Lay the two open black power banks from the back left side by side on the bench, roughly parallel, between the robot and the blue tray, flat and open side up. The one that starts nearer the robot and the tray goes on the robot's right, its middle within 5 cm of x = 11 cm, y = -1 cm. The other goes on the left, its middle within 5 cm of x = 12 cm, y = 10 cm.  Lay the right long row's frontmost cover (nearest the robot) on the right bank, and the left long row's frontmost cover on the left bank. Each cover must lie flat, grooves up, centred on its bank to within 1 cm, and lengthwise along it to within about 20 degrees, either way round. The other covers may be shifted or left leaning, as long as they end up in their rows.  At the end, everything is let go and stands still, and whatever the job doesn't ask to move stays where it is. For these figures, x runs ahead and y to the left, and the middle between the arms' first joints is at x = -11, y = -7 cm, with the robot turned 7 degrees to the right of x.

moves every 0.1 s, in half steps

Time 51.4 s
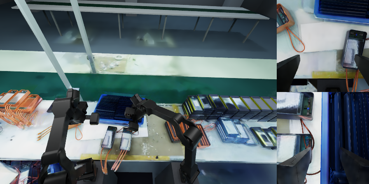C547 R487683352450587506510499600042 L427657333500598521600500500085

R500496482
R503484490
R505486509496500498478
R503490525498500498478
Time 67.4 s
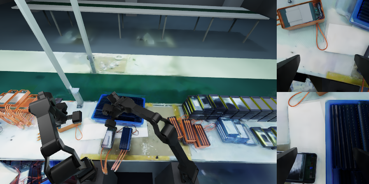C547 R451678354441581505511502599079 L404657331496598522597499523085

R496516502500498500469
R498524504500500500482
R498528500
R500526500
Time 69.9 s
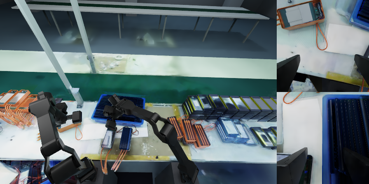C547 R450684356439579506510501599054 L404657331496598522597499524085

R505512525
R505510525
R506506523
R503492508498500498466
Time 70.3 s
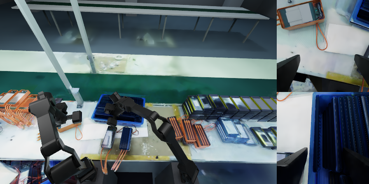C547 R451685361441580505511502599047 L404657331496598522597499524085

R498476496500498498466
R499480490500500498480
R498490482
R500502486
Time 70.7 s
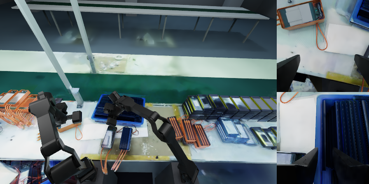C547 R451682358442581505510502599021 L404657331496598522597499524085

R500502496
hold
hold
hold
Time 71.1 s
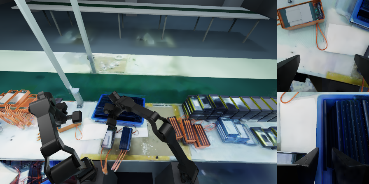C547 R451682358442581505511502599020 L404657331496598522597499524085

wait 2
R500506500
R500512500
R500518502
R500520502
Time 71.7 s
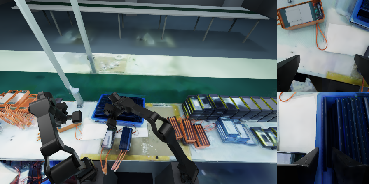C547 R451684358442581505511502599020 L404657331496598522597499524085

R500514504500498500493
R500510504500498500493
R501504510
R503508510
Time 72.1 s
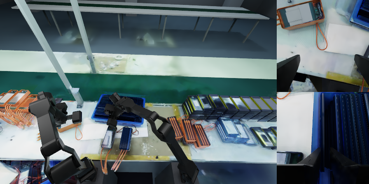C547 R451686360442581505510501599013 L404657331496598522597499524085

R499508506
R500514502
R500518500
R500516500
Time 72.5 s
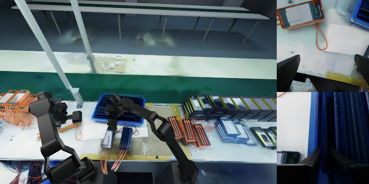C547 R452689361441581505510501599013 L404657331496598522597499524085

R500508500
R500506498
R500502500500500500487
R500502498498500500487
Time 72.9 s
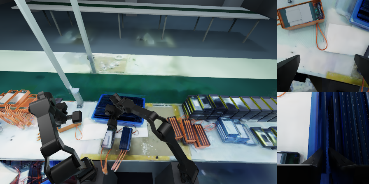C547 R451689360441581505510501599006 L404657331496598522597499524085

R500502500498500500494
R502502502500500500495
R500502500500500500495
hold
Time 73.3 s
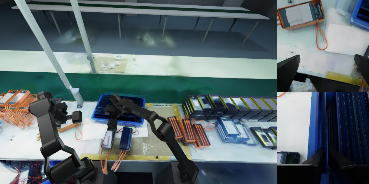C547 R451689361441581505510502599006 L404657331496598522597499524085

hold
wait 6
R500488500
R500476500
R500456500
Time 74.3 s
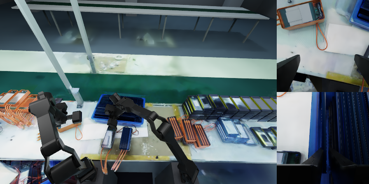C547 R451687360442581504510502599006 L404657331496598522597499524085

R500436500
R502414496501500506495
R505402494501500510495
R510418479489516523495
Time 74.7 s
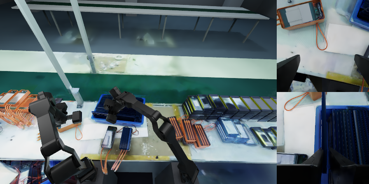C547 R452672360438578505512503599006 L404657331496598522597499523085

R516440466478534532495
R519472454466546536495 L512500503
R521488454462550538495 L521498506498502498500
R521494452461550540495 L547498513499506492500
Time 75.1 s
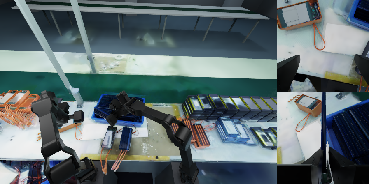C547 R456667352424563512539530587006 L407657332497598521598498522085

R523496454459550540495 L564498519499508488500
R523492454459550540495 L592496526498510482500
R525492455459550540495 L605496530496510479500
R525494455461550540495 L613496533496512477500
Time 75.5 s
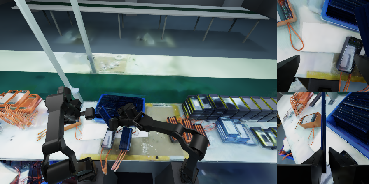C547 R461667342416547527553563557006 L425656337510598519598487515085

R525494457461550540495 L615496533498512478500
R525492457461552540495 L613496533498512480500
R527494455459552540495 L613496531496512479500
R525494460464546536495 L597496529498510482500
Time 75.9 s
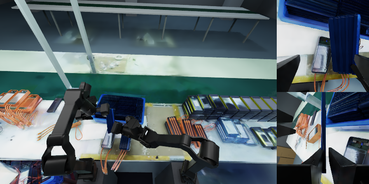C547 R466666333419535547548586519006 L447656343525596515596473508085

R520496464470540533495 L584496523498508484500
R513494475481526522495 L555496516499504488500
R508494483486516515495 L535498512499504492500
R505494494495506508495 L513498506
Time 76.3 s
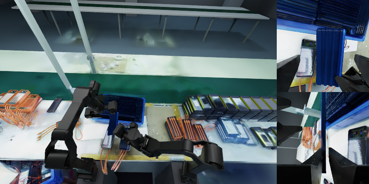C547 R469666329424531557538593501006 L458655346532594513594467505085

R500494498 L506498503
R500494500
R500494498
R498494500
R498494500
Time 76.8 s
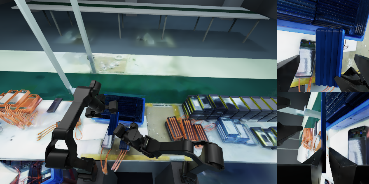C547 R469666329424530558537593500006 L458655346533594513594466505085

R500494500
R500496500
hold
hold
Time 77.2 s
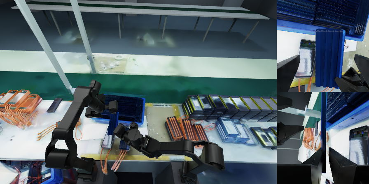C547 R469665329424530557536593501006 L458655346533594513594466505085

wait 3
L508510503
L513518510500502500500
L523534515500504500500
L526544519500506500500
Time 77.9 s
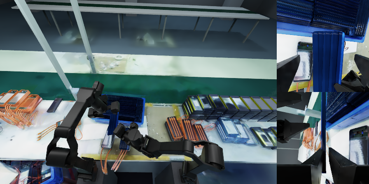C547 R469666329424530557536593501006 L461660348533593512594466503085

L523546513
L519540506
L512532501
L510528501
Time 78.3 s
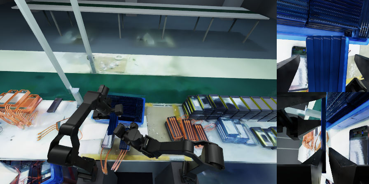C547 R469665329424530557536593501006 L465667349533594512594466502085

L506516501500500502469
L502506500500500502469
L500502500500500500483
L500500498500500498493
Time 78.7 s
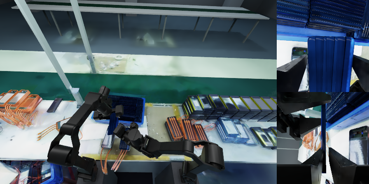C547 R469666329424530558537593500006 L465669349532594512594467502063

L502500498500500500492
L502500498500500500492
hold
hold
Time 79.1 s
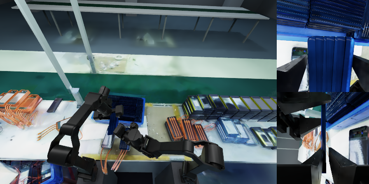C547 R469666329424530558537593500006 L465669349532594512594467502063

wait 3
R500498500500500500525
R500498500498500500525
R500500500500500500521
hold
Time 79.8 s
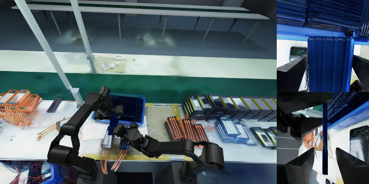C547 R469665329423529557536593501031 L465669349533594512594466502063

R511498493
R520498486
R541488472
R561482463
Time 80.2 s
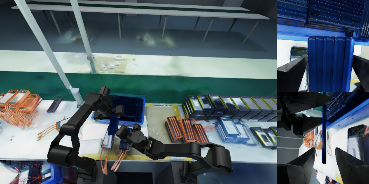C547 R474663325423529557536593501030 L465669349533594512594467502063

R587478478500506500500
R605480498498510500500
R623480520500514500500
R629482531500514500500
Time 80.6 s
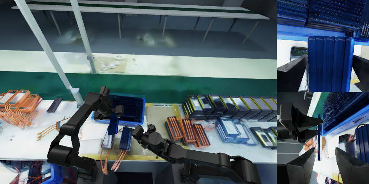C547 R496659325428529563536593498030 L465669349533594512594467502063

R613484531500512500500 L497504494500502504490
R592486524500510500500 L493510487501504508490
R561492513500508500500 L487524470500508514490
R539496508 L483536456502512520490
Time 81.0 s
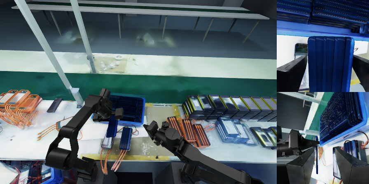C547 R512656330432529567536593495030 L463672345527596511596473498062

R516498504 L478544443503516528490
R506498501 L475548437502516532490
L475546439503516530490
L478542447501514526490
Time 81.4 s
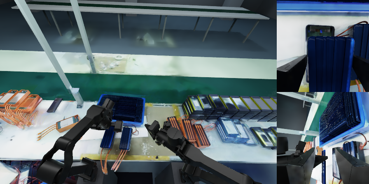C547 R514656330432530567536593495030 L458681333508599511599493487062

L486530464502510518490
L491518477501506512490
L495508489
L498502496
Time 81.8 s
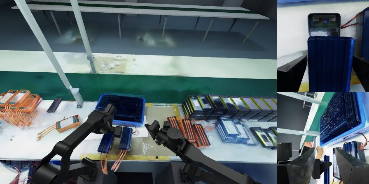C547 R514656330432529567536593495030 L457684329501599512598501482062

hold
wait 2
L501508508
L502512516
L503522528
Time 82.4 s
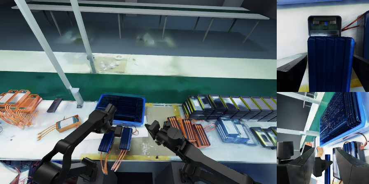C547 R514656330432529567536593495030 L457685331501599511599501483062

L504528539500498500490
L504530537
L504528533
L504524519
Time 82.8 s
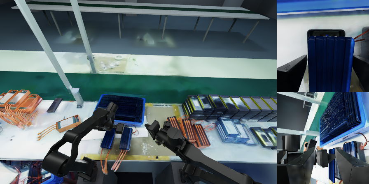C547 R514656330432529567536593495030 L458691337501599511599501484062

L501520510
L500516502
L500514500
L502508500500498498524
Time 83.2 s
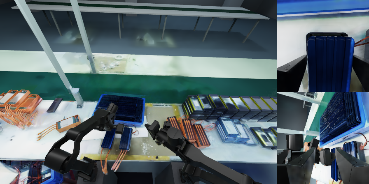C547 R514656330432529567536593495030 L457694338501599512599501484065

L502504500500498498524
L500502500500500500517
hold
L500488498
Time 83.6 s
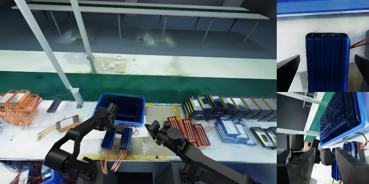C547 R514656330432529567536593495030 L458694338501599512599501484085

L500474500
L503454488504500498500
L508442479508500499500
L514434461512502499500
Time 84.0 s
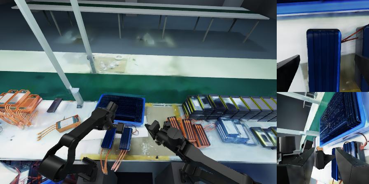C547 R514656330432529567536593495030 L459685335502599515599500484085

L518432450516502498500
L513450459514500498500
L509468475508500499500
L501486488
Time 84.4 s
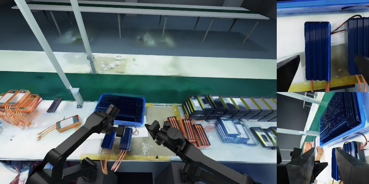C547 R514656330432529567536593495030 L461676328503597523599501483085

L500494496
hold
hold
hold
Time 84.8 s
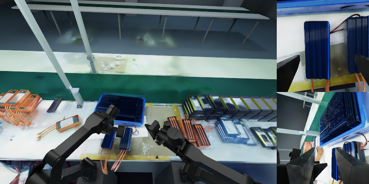C547 R514656330432529567536593495030 L461675328503597523599501483085

hold
hold
hold
hold
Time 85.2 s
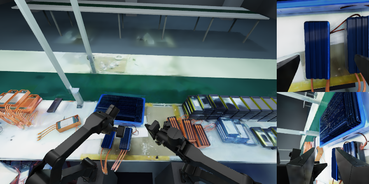C547 R514656330432529567536593495030 L461675328503597523599501483085

hold
hold
hold
hold
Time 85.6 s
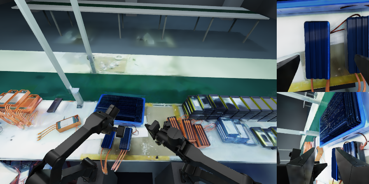C547 R514656330432529567536593495030 L461675328503597523599501483085

done
